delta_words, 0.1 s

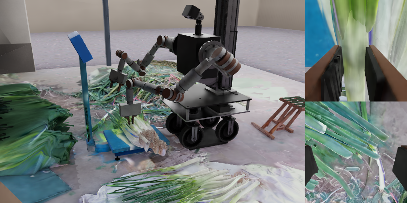R -317 667 2160, -30 95 -9, -83 -22 51, 72. L -153 780 1713, 0 100 2, 93 -1 36, 19. Camera 1024, 0 34 94, 100 0 0

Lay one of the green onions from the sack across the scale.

R right 0 close 1 L right 0 close 19
